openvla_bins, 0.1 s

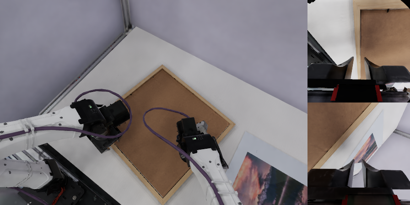R 228 213 667, 65 24 73, 73 -49 -49, 26. L -153 145 712, -11 29 95, 73 -63 28, 39. Camera 756, 0 -45 -89

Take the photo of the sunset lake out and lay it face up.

128 128 128 128 127 128 79 128 128 128 128 128 128 118
